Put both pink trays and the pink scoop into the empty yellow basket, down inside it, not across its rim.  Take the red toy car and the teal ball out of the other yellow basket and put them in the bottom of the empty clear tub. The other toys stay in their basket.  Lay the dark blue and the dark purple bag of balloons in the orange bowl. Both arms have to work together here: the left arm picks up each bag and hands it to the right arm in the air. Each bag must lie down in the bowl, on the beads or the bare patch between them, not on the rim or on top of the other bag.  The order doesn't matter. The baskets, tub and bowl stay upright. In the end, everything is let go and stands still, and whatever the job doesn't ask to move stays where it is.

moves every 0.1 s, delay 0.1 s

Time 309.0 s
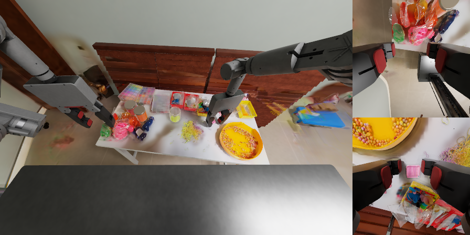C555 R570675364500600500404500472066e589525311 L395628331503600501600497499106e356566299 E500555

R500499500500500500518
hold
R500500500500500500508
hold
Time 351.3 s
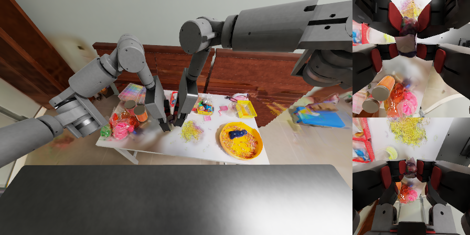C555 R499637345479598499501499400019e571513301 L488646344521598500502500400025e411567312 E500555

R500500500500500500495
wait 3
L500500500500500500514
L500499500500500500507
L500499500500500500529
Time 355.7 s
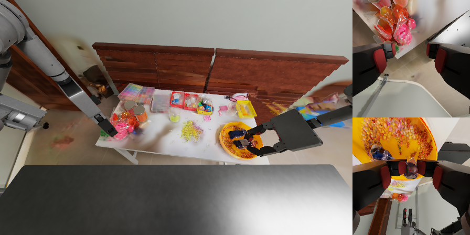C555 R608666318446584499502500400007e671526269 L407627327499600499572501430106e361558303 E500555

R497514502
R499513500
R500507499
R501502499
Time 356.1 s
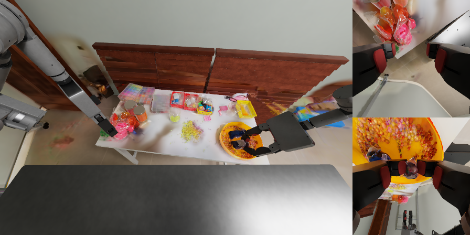C555 R607671319446584499502500400007e670528273 L407627327499600499572501430106e361558303 E500555

hold
hold
R500500501501500500520
R500500501501500500520
R500500500500500499540
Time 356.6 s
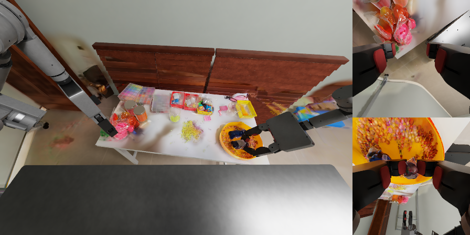C555 R607672319447584499502500400020e670528273 L407627327499600499572501430106e361558303 E500555

R499500500500500500520
R501497501500500500525
R503494501500500500515
R510485499
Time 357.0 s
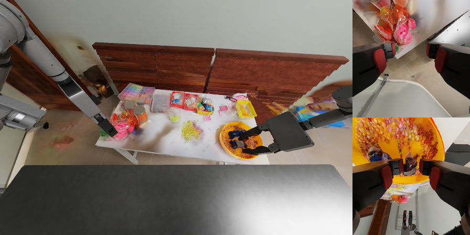C555 R607671319446584499502500400054e670528272 L407627327499600499572501430106e361558303 E500555

R516474500500500500508
R518467500501500500529
R518465500500500499509
R517464500500500499529
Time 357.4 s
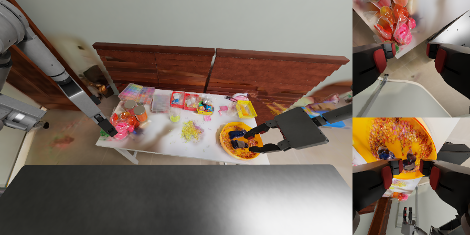C555 R613660319446584499502500400063e671525266 L407627327499600499572501430106e361558303 E500555

R516464500500500500537
R512469500500500500520
R510475500500500500514
R506487500
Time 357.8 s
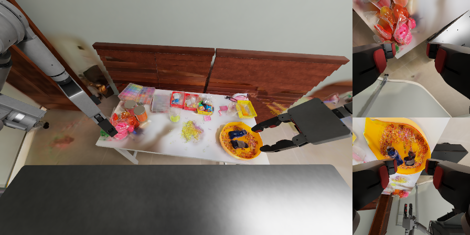C555 R619646319446584499502500400105e672521261 L407627327499600499572501430106e361558303 E500555

R502497500
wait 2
B503496505
B506492509
B509488513
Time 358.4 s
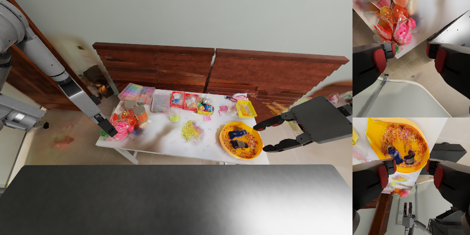C555 R620644319446584498503500400106e673521260 L407627327499600499572501430106e361558303 E500555

B511485515
B512484517
B512483518
B512483518
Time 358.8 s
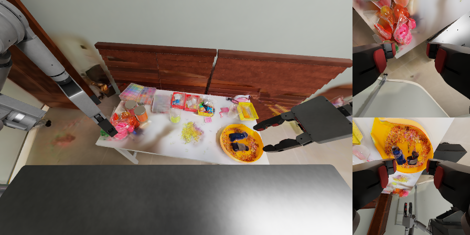C555 R621648318446584499501500400106e673524258 L408630327499600499571501429106e361561304 E500555

B512483518
B512483518
B512484518
B512484518
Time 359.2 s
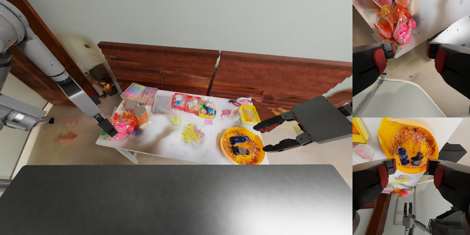C555 R617648319446584499502500400106e669524259 L404631328499600499571501430106e357561305 E500555

B512484518
B512484518
B512483518
B512483519
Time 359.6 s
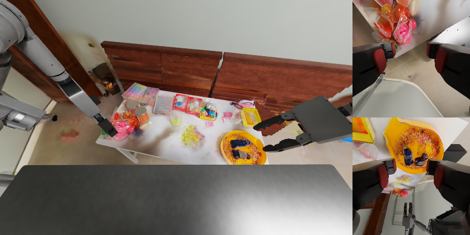C555 R622648315446584499502500400106e675524255 L409630324499600499571501430106e363561301 E500555

B512483518
B512483518
B512484518
B512484519
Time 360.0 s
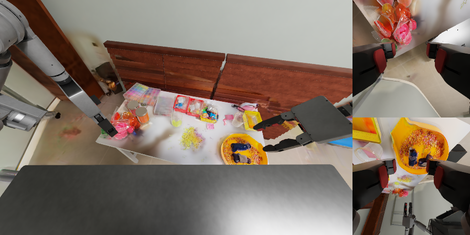C556 R619645314446584499501500400106e671521254 L406627324499600499571501429106e360558301 E500555

B512484518
B511483518
B511483519
B511483519
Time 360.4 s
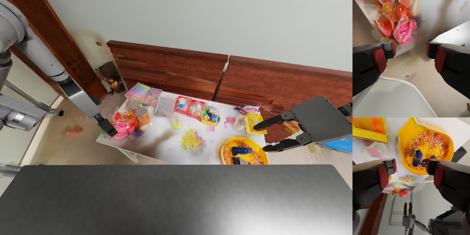C555 R620647320446584499502500400106e673524261 L407630328499600499571501430106e361561305 E500555

B512483519
B512483518
B512483518
B512483518
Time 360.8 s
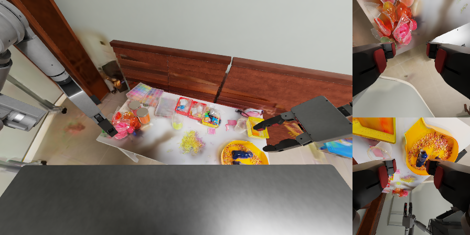C556 R624653314446584500500500400106e675530253 L411636326499600499570501428106e364567304 E500555

B512484518
B512484518
B512484518
B512483518
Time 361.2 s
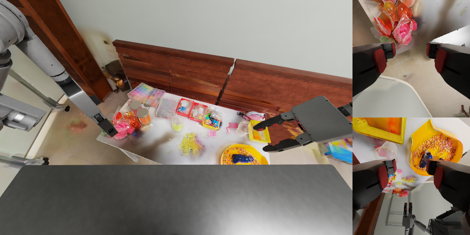C555 R620648317446584499502500400106e673524257 L407630327499600499571501430106e361561304 E500555

B511483518
B511483518
B511483518
B512483518
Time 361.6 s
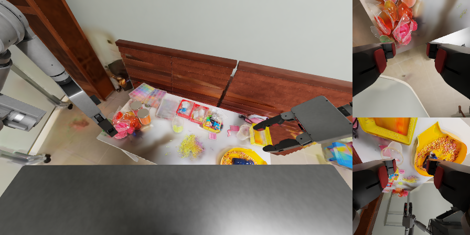C555 R621647319446584498503500400106e674523260 L408630325499600499572501431106e362560301 E500555

B512483518
B512483518
B512483519
B512484519
